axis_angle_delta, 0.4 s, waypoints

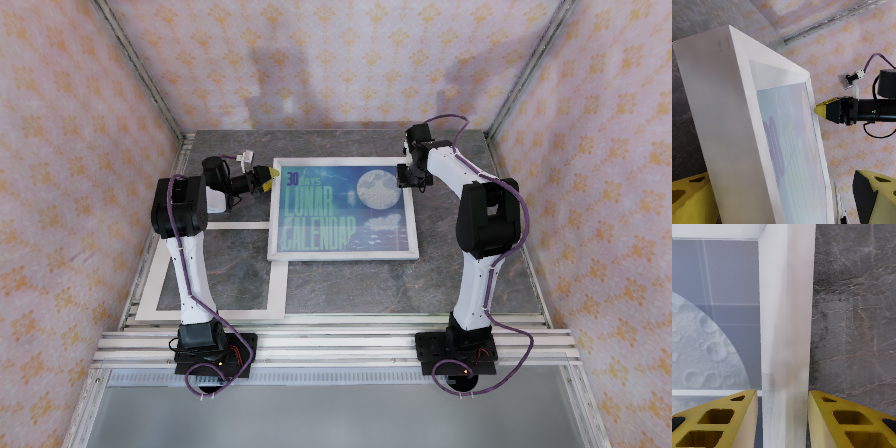R 477 -228 68, 35 1 -94, 1 -100 -1, 23. L 500 191 71, 33 -94 -7, -35 -19 92, 66. Camera -112 3 852, 49 0 -87, 0 -100 0

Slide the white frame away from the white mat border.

right position: 0.0 0.0 0.4; rotation: -0.13 -0.89 0.43 0.3; gripper: 0.0
left position: -1.5 3.0 -0.5; rotation: -0.25 0.97 0.00 8.3; gripper: 6.7
